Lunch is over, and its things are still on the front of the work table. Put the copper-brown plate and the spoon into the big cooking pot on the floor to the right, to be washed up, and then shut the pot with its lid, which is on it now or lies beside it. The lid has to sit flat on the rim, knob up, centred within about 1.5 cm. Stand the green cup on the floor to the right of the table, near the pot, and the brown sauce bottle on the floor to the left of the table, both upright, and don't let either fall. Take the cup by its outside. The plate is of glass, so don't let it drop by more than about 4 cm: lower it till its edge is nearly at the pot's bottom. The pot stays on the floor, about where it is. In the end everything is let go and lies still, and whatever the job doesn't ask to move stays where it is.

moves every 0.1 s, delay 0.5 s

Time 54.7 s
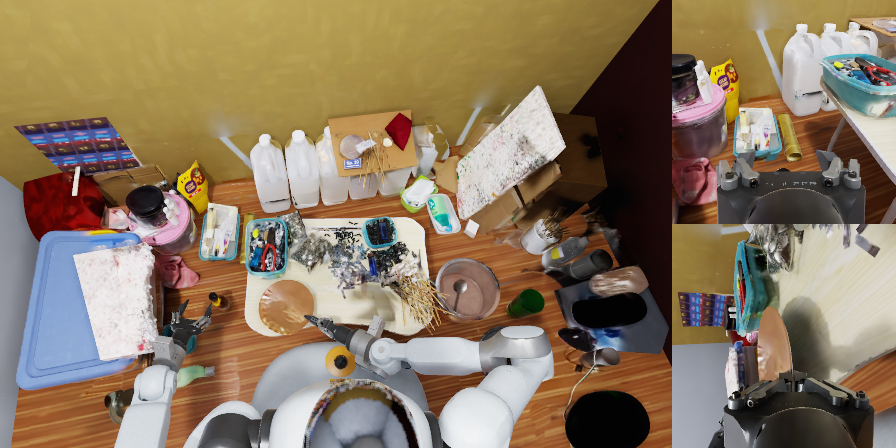C565 R480817319421542545536591479003e619745280 L395823333512550586599499487075e398741189

hold
hold
R508497502500501500498
R516495503499502500497
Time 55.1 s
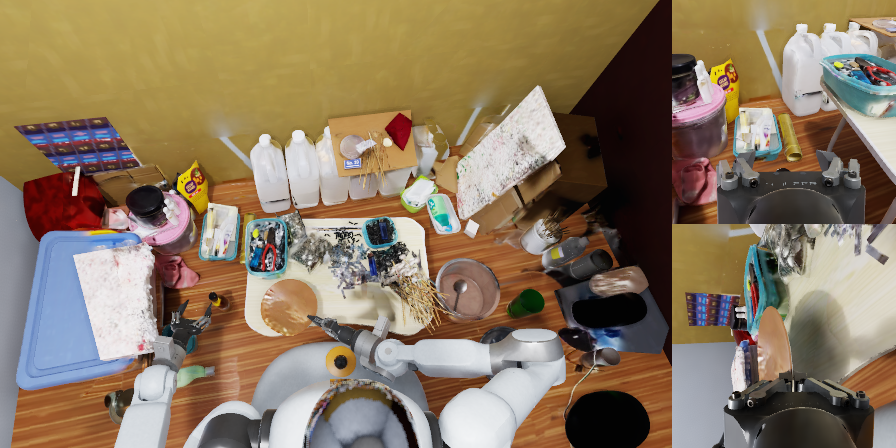C565 R482812317421542545536591479003e623742278 L395823333512550586599499487075e398741189

R526492505499504499498
R531488506500505499498
R534487507500505499498
R534488507499504499498
R533488507499504498498
R533487508499505498497e517480475
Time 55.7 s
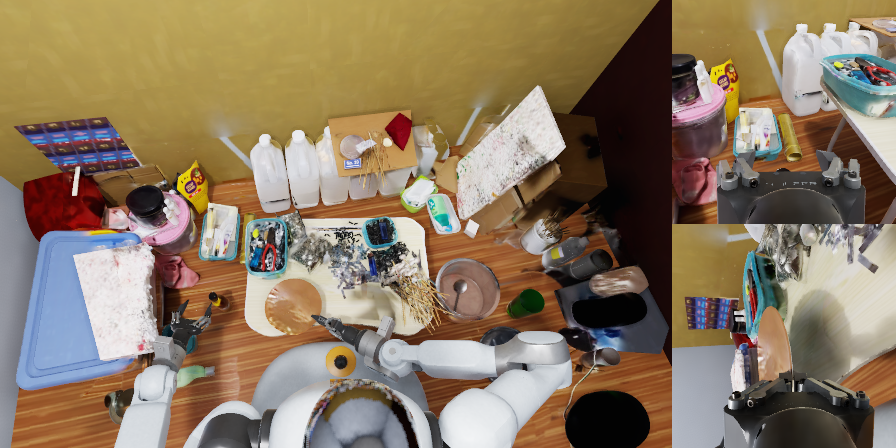C565 R485811317421542545536591478003e625740276 L395823333512550586599499487075e398741189

R533487507499505499498e516480473
R534489506499505499498
R534490506499504499498
R534489506499504499498
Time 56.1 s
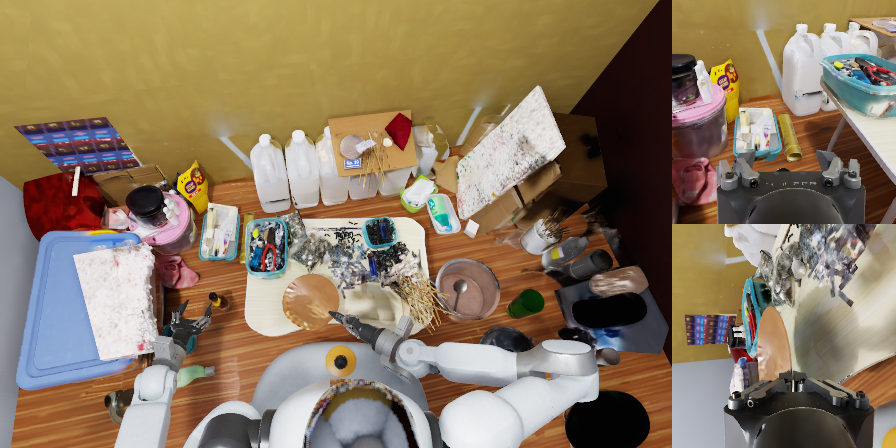C565 R500807320426545550537589474003e634730268 L395823333512550586599499487075e398741189

R535489508500505498498
R534490508499504498498
R534492507498504498497
R536493509499504498497
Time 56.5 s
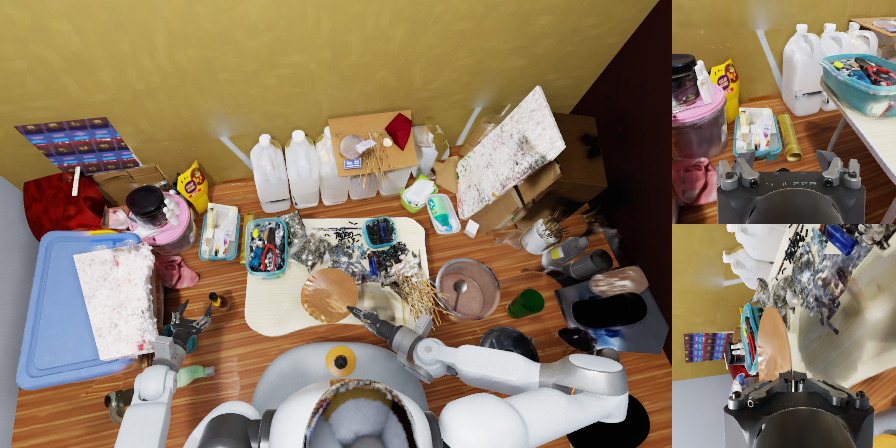C565 R514802323430547554537588470003e641721259 L395823333512550586599499487075e398741189

R536495508499503498498
R537496509498503498498
R538497509498504497497
R538497509499503497498
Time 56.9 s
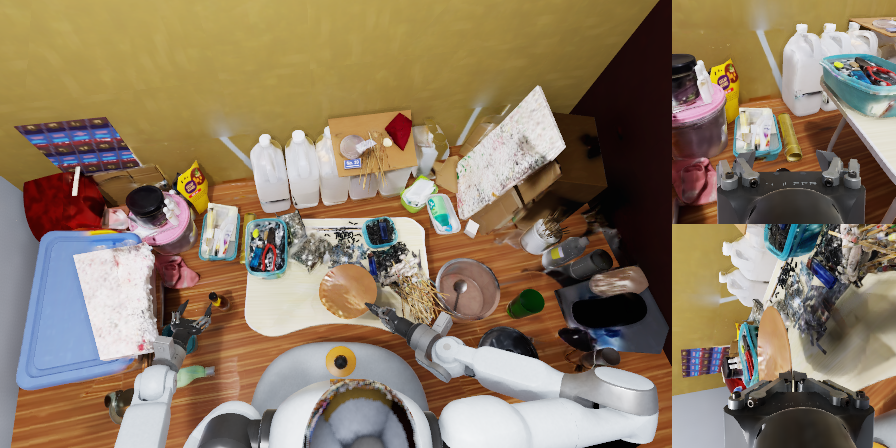C565 R528799325434550557537587466003e645711251 L395823333512550586599499487075e398741189

R538498508498503498498
R540498510498504498497
R539498510498504497497
R539498509498503497498
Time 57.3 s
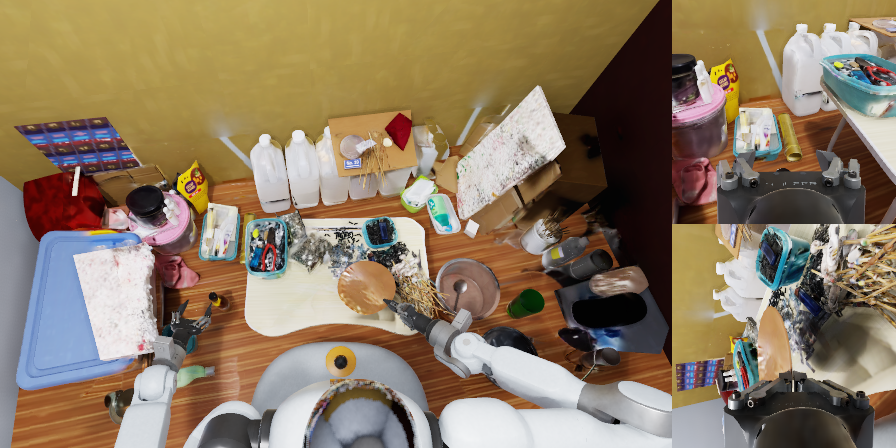C565 R541797327438554557538584462003e647702243 L395823333512550586599499487075e398741189

R539497509498503497498
R540498510498504497497
R539497510498504498497
R539498509498504498498
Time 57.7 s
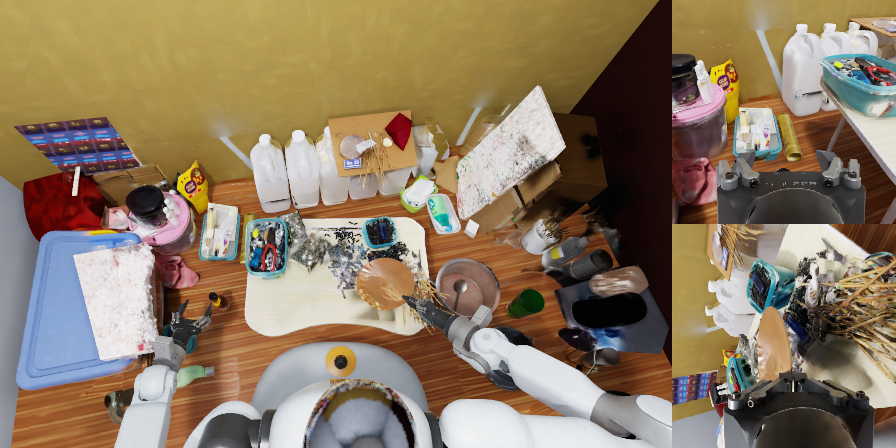C565 R556796330442557558539582458003e647695236 L395823333512550586599499487075e398741189

R540498509498504497498e498488495
R540497508498503497498e498488496
R540499506498503497498
R541500507498504497497
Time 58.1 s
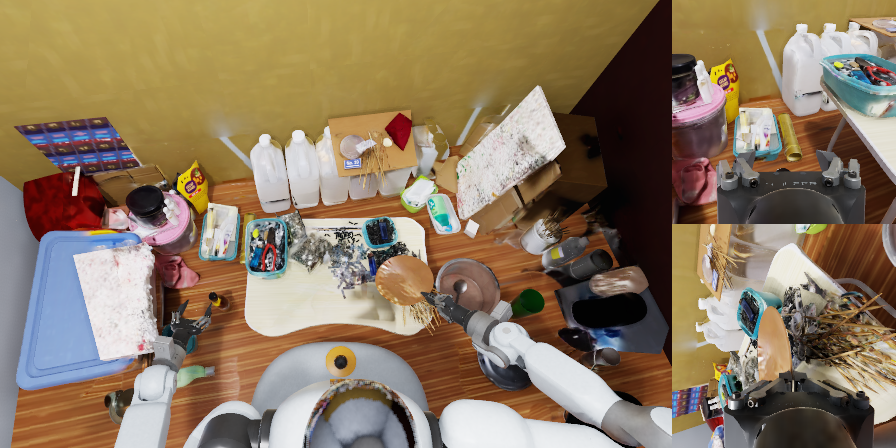C565 R570796332446561557540579453003e646691231 L395823333512550586599499487075e398741189

R540499508497504497497
R540497509498504498498
R540496509499504498497
R541497508498504497498
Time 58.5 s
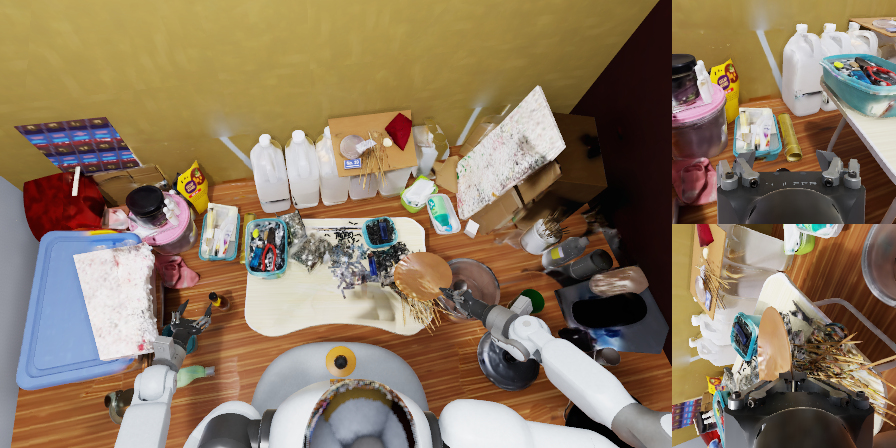C565 R584794335450565557540576450003e646687229 L395823333512550586599499487075e398741189

R540496509498503497497
R540495510498503498498
R541496509498504498498
R540497509498504497497
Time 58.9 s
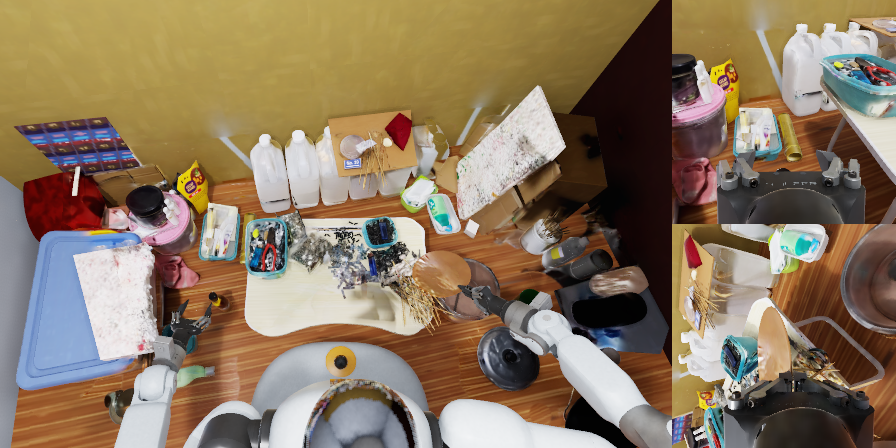C565 R598794337454568557541573445003e645685227 L395823333512550586599499487075e398741189

R537498509498504497497
R535499510498504498497
R530505508497504498497
R527511507497504497498
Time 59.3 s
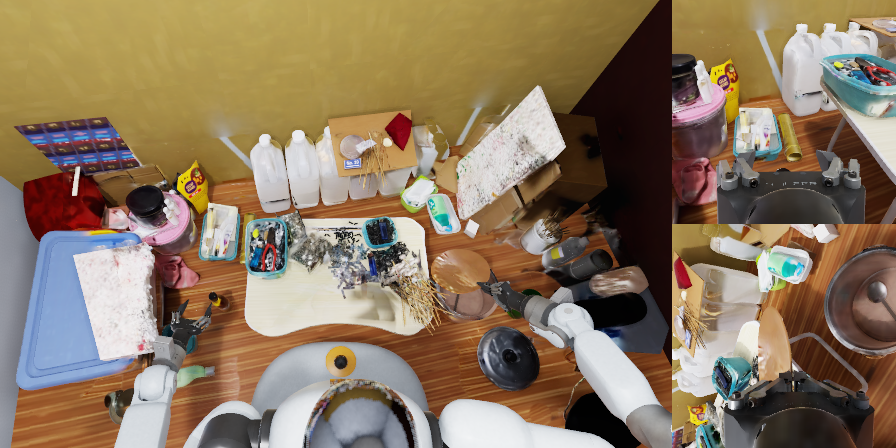C565 R613794340458572555541569441003e645685226 L395823333512550586599499487075e398741189

R518519506496504497498
R514525504494504497497
R508531503493504497497
R507533504493505497498
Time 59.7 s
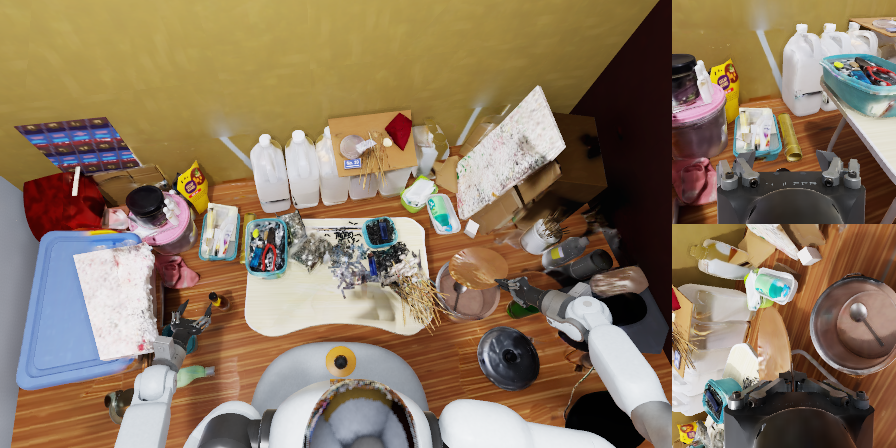C565 R625794342463575554541566437003e646686227 L395823333512550586599499487075e398741189

R504535503493504497497
R505536501493504497497
R504537500494504497498
R504537500495504497498
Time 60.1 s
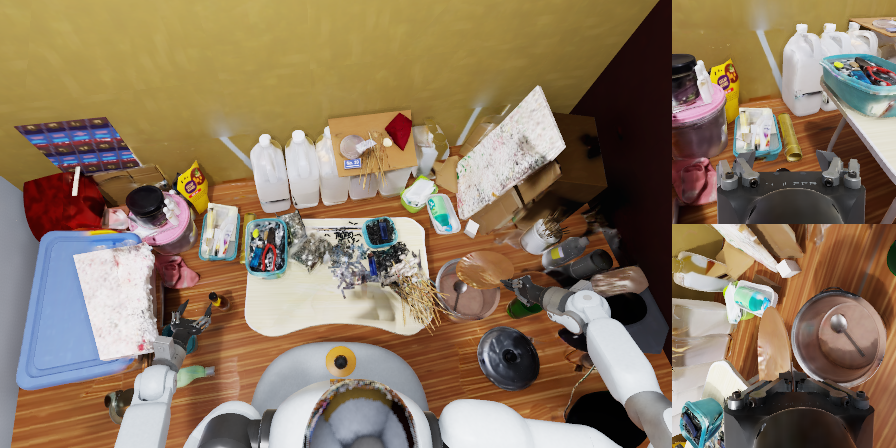C565 R633801344469581550541559431003e646690232 L395823333512550586599499487075e398741189

R503538499496502498498
R502538499496502499497
R502538499497502499498
R501538500e495527510
